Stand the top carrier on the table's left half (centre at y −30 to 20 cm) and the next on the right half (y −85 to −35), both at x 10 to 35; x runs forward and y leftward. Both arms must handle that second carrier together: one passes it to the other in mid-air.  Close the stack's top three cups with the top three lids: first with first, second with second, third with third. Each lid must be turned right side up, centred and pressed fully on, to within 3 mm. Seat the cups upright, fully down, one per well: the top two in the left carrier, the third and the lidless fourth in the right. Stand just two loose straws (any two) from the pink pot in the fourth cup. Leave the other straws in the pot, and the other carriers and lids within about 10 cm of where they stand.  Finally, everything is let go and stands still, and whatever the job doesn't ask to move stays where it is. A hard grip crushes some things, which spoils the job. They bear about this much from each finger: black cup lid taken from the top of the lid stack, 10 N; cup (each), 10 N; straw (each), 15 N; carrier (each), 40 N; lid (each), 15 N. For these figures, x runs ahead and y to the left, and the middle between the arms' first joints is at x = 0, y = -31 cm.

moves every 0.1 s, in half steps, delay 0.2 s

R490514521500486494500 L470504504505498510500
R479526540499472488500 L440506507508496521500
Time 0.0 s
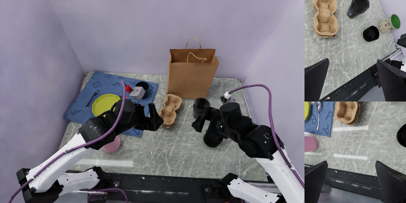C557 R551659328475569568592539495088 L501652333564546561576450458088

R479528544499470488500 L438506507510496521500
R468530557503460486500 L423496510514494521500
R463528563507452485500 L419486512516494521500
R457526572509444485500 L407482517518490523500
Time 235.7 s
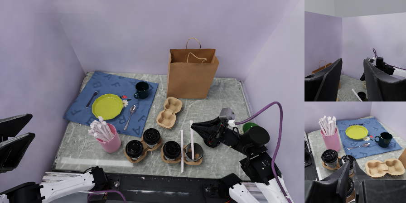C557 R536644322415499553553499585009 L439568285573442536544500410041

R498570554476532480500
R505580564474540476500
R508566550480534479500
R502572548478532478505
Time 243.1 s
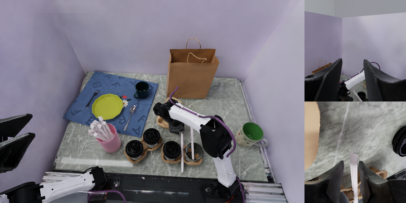C557 R540722347544588516590457489030 L439568285573442536544500410041

R506504502500498498476
R502502502500498500483
hold
hold
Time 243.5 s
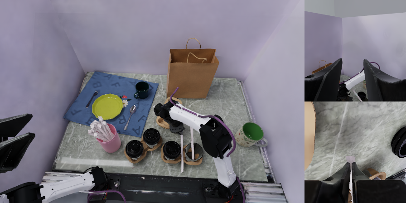C557 R541723347545588516589456491004 L439568285573442536544500410041

hold
R500492504502500500500
R502482506
R501476510
R497470516504500500500
R495472514
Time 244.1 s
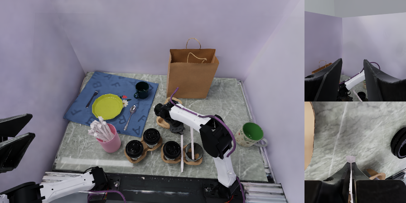C557 R542723347545588516589456491004 L439568285573442536544500410041

R497478508
R500484500
R502488498
R502488498
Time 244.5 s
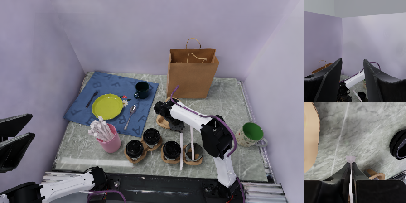C557 R541721349544588518590457490004 L439568285573442536544500410041

R502488498
R500490498
R500494498
hold
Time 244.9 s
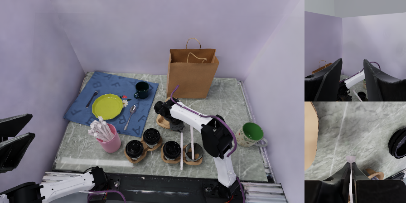C557 R541720349544588518590457490004 L439568285573442536544500410041

hold
hold
R498504500
R498504500
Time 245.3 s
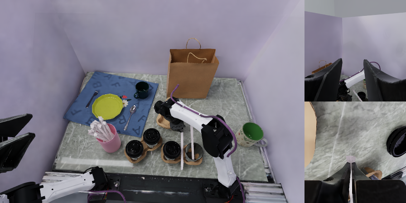C557 R541719349545588517589456490004 L439568285573442536544500410041

R498504500
R498504500
R498504500
hold
R500504502
R502494520504500500500
R505484538508498499500
R504478554512498501500
R511480557512498499500
R511484561512500499500
R507486564512498499500
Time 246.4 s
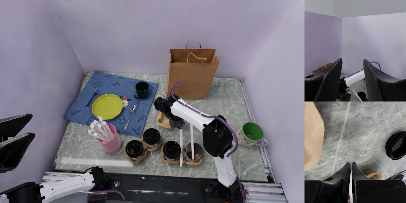C557 R540715354543587523590459489004 L439568285573442536544500410041

R501480568518498505500
R500474570523496508500
R497460568531494514500
R491444569540492519500
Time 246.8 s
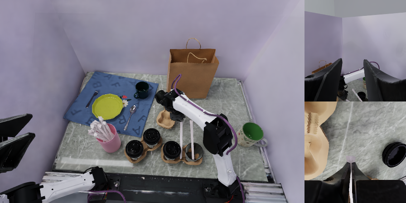C557 R541711363542586529591461486004 L439568285573442536544500410041

R489422565548490524500
R490402557552490528500
R492394553555488532500
R492396555557488532500
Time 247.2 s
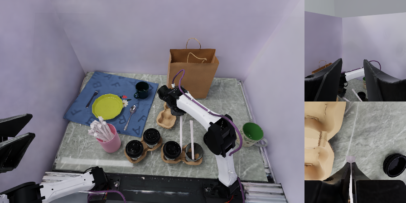C557 R540704370533583545594471484004 L439568285573442536544500410041

R489402545555484532500
R485404535553482532500
R479400520553476532500
R473396508553472534500
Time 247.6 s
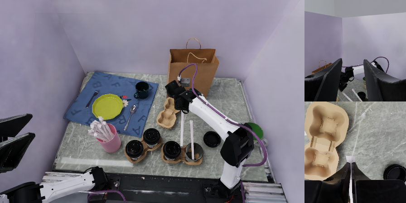C557 R541691374522575562598484485004 L439568285573442536544500410041

R468392499553468536500
R463388493551466536500
R459390487551464536500
R455392484551462536500
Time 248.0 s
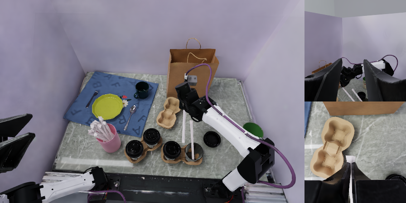C557 R542677371505560580600500494004 L439568285573442536544500410041

R456398473549458534500
R457400465549456532500
R458406453548454528500
R462410445548452526500
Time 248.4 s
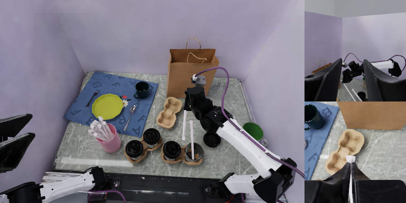C557 R540666367489546588599511507004 L439568285573442536544500410041

R461416435548450524500
R460420429546448522500
R460424423546446520500
R459426417546444518500
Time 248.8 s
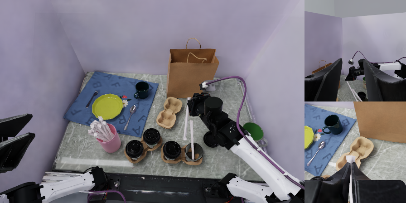C557 R540656356468526591594517528004 L439568285573442536544500410041

R459436411543440517500
R459444407541438513500
R463458433531450510500
R469468434528452504500
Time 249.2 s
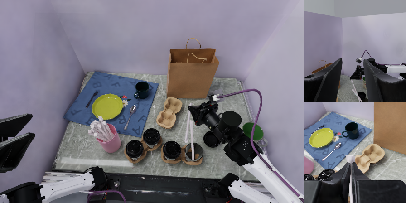C557 R538649345450511586586517548004 L439568285573442536544500410041

R475478440524454500500
R479488443522458498500
R483486443520458498500
R484496447516460495500
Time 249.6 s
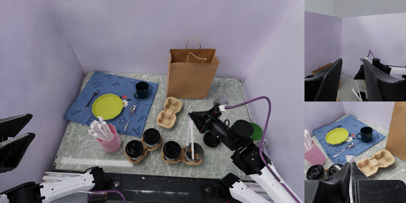C557 R537645335435502576576513564004 L439568285573442536544500410041

R484506453511462493500
R483512463509468491500
R483514465507470491500
R486514469507472491500
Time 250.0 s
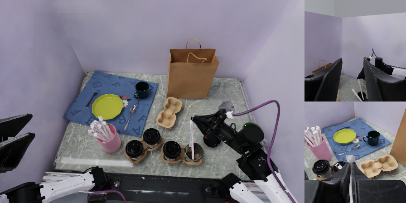C557 R537643329427498568567508573004 L439568285573442536544500410041

R488512471508474493500
R490508471508474493500
R488506469508474493500
R490506473508476493500
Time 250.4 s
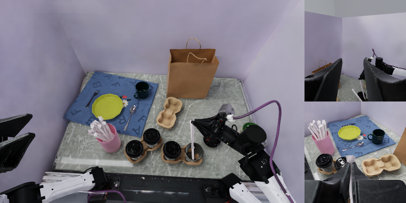C557 R537644325421500561561505579004 L439568285573442536544500410041

R488502477508480497500
R489498483508484499500
R489496487508486499500
R489498491506488500500
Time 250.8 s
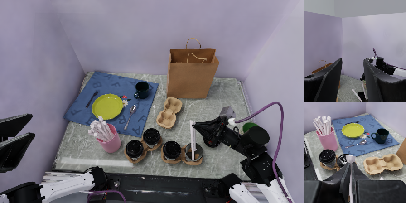C557 R538644322418501557557502582004 L439568285573442536544500410041

R489498493506488500500
R490496495506490502500
R492494497506490502500
R494494500506494502500
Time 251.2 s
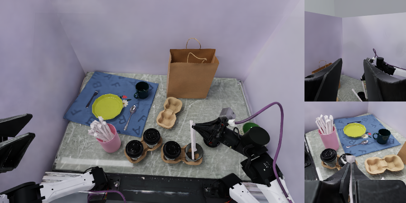C557 R537645321417501555555502583004 L439568285573442536544500410041

R496496502504496502500
R496500504
R496502504
R498502504
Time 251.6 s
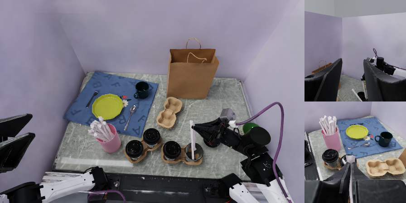C557 R536644321415499552552500585004 L439568285573442536544500410041

hold
hold
hold
R492516507502502502500
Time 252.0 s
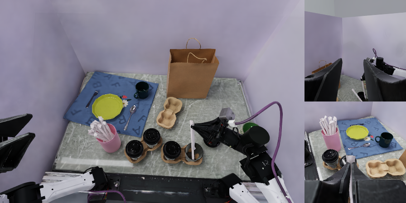C557 R536644321414499552552500586004 L439568285573442536544500410041

R485532511506502504500
R485554509504502502500
R490556503504500502500
R502546500506502502500
R510542497508504503500
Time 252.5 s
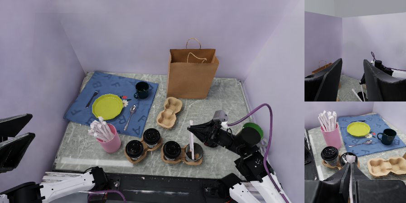C557 R534653323414501551551501586004 L439568285573442536544500410041

R512538497508504501500
R512538497506504500500
R508538503504504498500
R504538506504504496500
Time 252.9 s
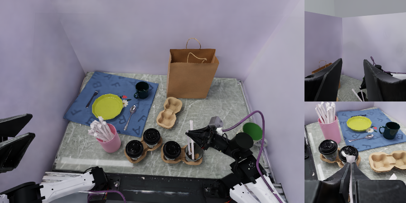C557 R534663322414501551551501586004 L439568285573442536544500410041

R500544504500502494500
R500542502500502494500
R500526502
R500510500
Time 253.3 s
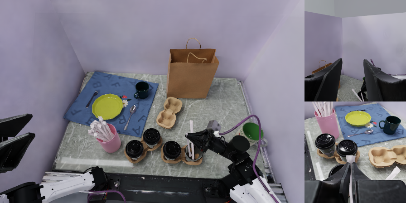C557 R535670322415504552552501585004 L439568285573442536544500410041

R500496500
R500490500
R500490500504500502526
R500492500504500502526
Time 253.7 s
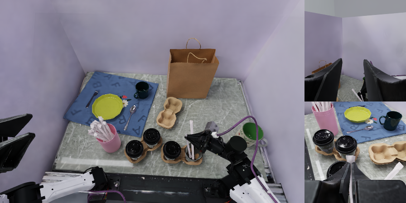C557 R535674323415506552552501585004 L439568285573442536544500410041

R500494500504500502521
R500496498
hold
hold
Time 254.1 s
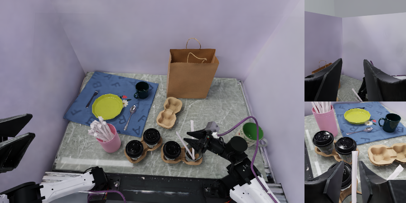C557 R535673323415505552552500585030 L439568285573442536544500410041

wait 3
R505494490494498496500
R510486479490494495500
R520464472490494497500
R524436470494494498500
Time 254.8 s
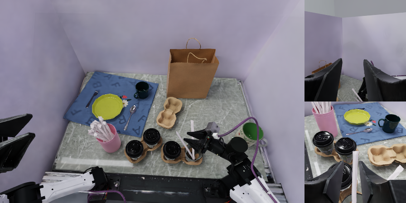C557 R535673322415505552552500585030 L439568285573442536544500410041

R528424470496494500500
R525426466496490500500
R528426472496494500500
R528424478498498500500
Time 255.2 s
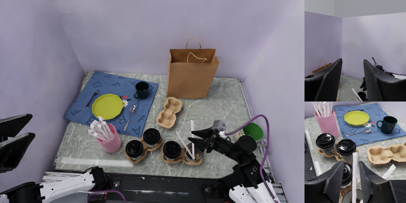C557 R539662320415504553553499585030 L439568285573442536544500410041

R517446481
R507472483496496498500
R499500486490494499500
R499506488490494499500
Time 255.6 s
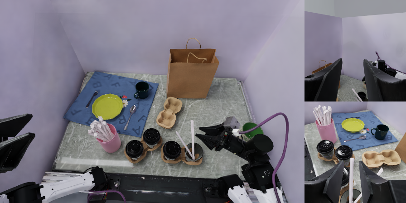C557 R543652319416502555555496584030 L439568285573442536544500410041

R499502490492496499500
R499500492492496499500
R500498494494498498500
R500494496
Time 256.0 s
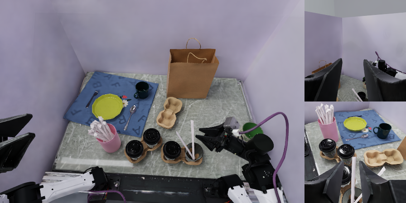C557 R543653318415503553553498585030 L439568285573442536544500410041

hold
hold
hold
hold
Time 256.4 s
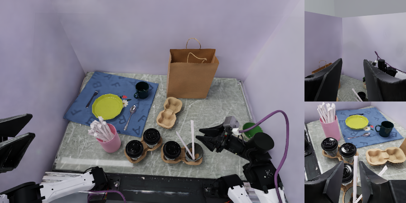C557 R543653317415505552553500585030 L439568285573442536544500410041

hold
hold
hold
hold
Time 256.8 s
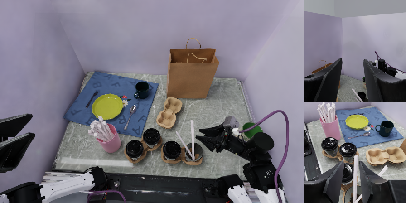C557 R543653317415505552552500585030 L439568285573442536544500410041

hold
hold
hold
hold
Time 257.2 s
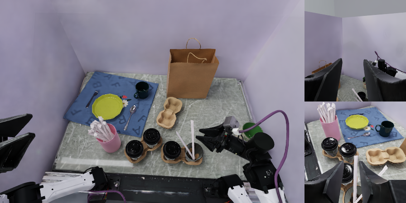C557 R543653317415505552552500585030 L439568285573442536544500410041

hold
hold
hold
hold
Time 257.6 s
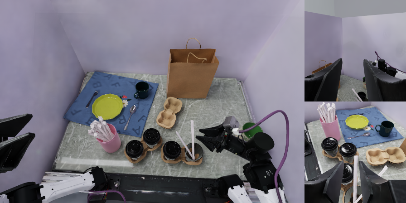C557 R543653317415505552552500585030 L439568285573442536544500410041

done
